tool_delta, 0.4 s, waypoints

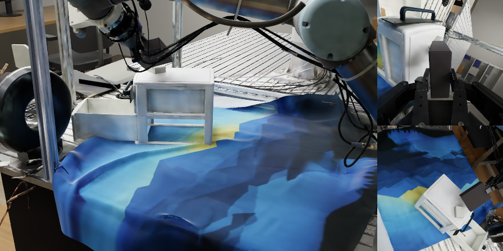R -122 258 1217, 25 49 83, -19 -82 54, 36. Camera 564, 0 37 93, 100 -1 0

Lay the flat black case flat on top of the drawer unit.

R451463528476481535464
